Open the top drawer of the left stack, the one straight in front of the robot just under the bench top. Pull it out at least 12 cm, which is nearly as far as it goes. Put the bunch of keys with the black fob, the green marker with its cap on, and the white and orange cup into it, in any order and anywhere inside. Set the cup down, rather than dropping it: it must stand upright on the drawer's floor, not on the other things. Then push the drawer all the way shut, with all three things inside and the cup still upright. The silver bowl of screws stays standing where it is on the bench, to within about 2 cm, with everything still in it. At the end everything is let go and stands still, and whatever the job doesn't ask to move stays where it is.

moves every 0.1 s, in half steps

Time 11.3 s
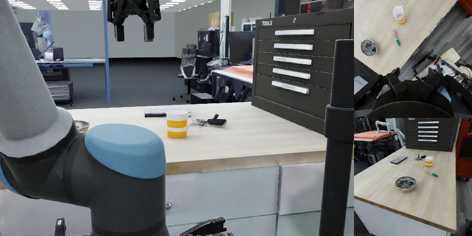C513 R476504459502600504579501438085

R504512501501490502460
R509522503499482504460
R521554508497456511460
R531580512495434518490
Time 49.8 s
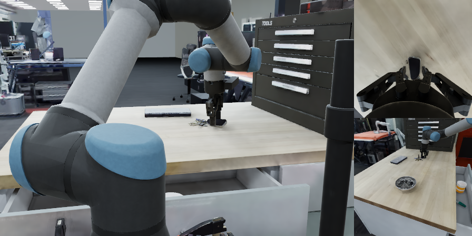C513 R538578571506599513458514411042

R505506496498502501460
R505504496498502501464
R505496496498502501467
R505488496498502501467
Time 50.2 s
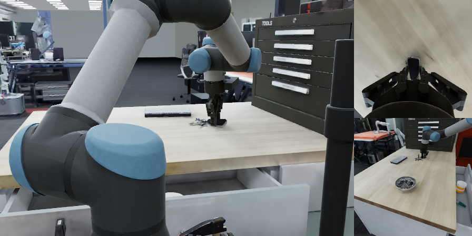C513 R538578571506599513457514411033

R505456496498500501467
R505424496
R506376498
R506336500
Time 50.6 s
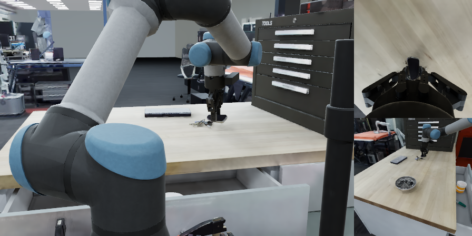C513 R538571570505599511457513411033

R506326500
R504328501
R504356499
R504382499
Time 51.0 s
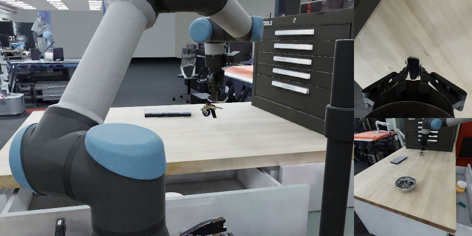C513 R538553570505599511457512410033

R504418499
R504444499
R504462499
R504474499
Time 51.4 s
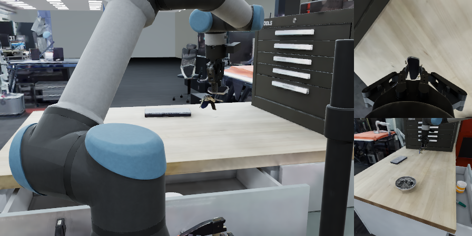C513 R538546570505599511457512410033

R504480499
R504488499
R502496499
hold
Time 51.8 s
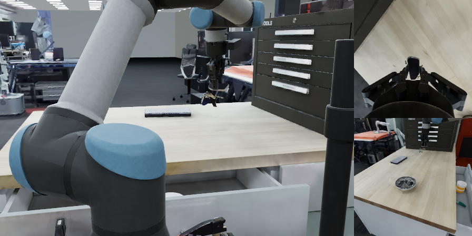C513 R539544570506599512457513411033

R500504500
R500506500
R500506500
R500506500
R500506500
R498506501
R498504501
R500504500
R500504500
R500504500
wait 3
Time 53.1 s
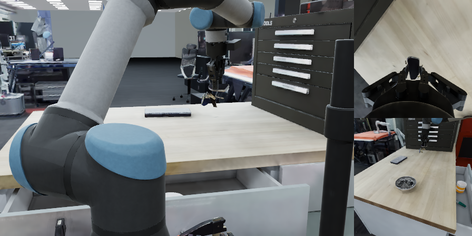C513 R539545570506599512457513411033

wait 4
R502498485500504500490
R503500470500508500490
R510498430498518501490
R516494395498526501490
R523492353496536501490
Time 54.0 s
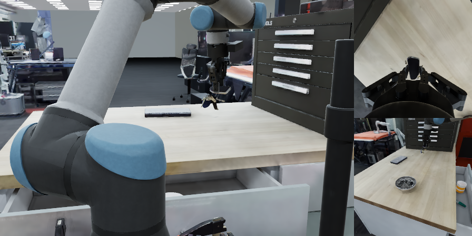C513 R540546563506599510452512413033

R527490325497542503490
R531490305497546503490
R532490294497550503490
R532492288497550503490
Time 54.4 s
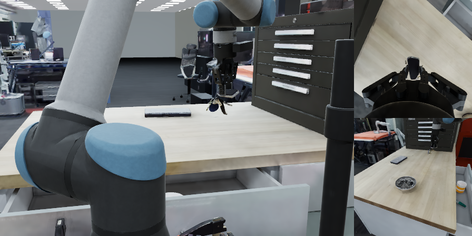C513 R543545541506600507436509423033

R532492286497552503490
R531492284497552505490
R531494284497552505490
R531494284497552505490
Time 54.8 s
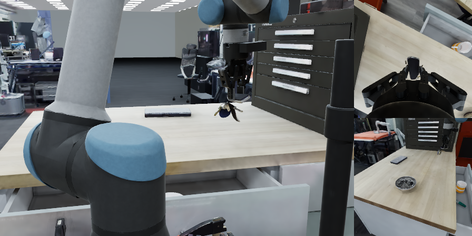C513 R548545515505600504421506439033

R529494284497552505490
R530494286497552505490
R530494286497552505490
R529506291498550507490
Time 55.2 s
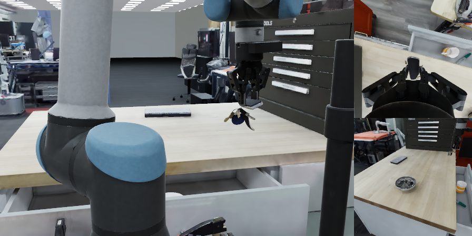C513 R552545489503600501410503457033

R528518293498550507490
R522558322498542507490
R516596351499536504490
R509638399499526502490
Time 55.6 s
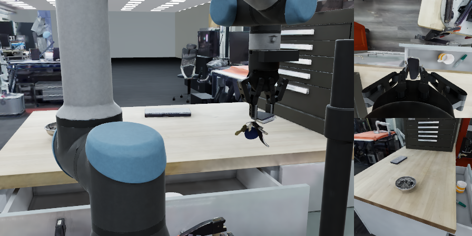C513 R555551467500600500403500474033

R504670438500516500490
R499686469500510500490
R495696489
R487682504
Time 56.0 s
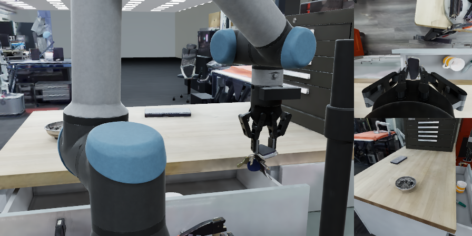C513 R555570462500600500402500479033

R479668515
R467646522
R456628526
R443606519
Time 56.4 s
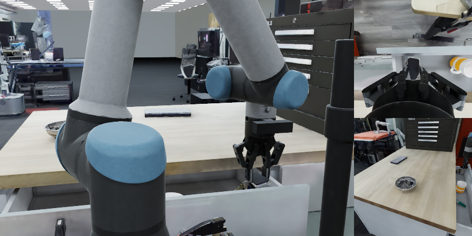C513 R553590463500600499402500480033

R432590510
R427580501
R425574493
R433570491
